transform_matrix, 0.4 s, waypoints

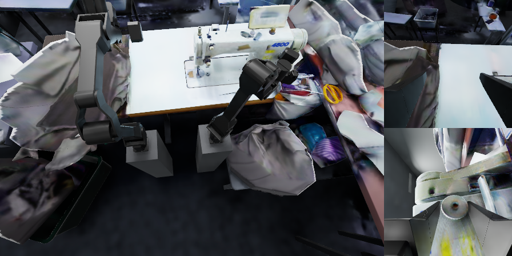R 302 -522 135, 78 -62 -10, 0 16 -99, 39. L 355 171 285, 76 0 -65, 0 -100 0, 85. Camera -237 -32 774, 36 -4 -93, -11 -99 0
right matrix: -0.624 -0.002 0.781 0.302 -0.772 0.157 -0.616 -0.522 -0.121 -0.988 -0.100 0.135; gripper: 0.039
left matrix: 0.652 -0.003 0.758 0.355 -0.002 -1.000 -0.003 0.171 0.758 0.000 -0.652 0.285; gripper: 0.085

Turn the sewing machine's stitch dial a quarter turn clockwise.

right matrix: -0.626 -0.003 0.780 0.302 -0.756 0.248 -0.606 -0.522 -0.191 -0.969 -0.157 0.134; gripper: 0.028
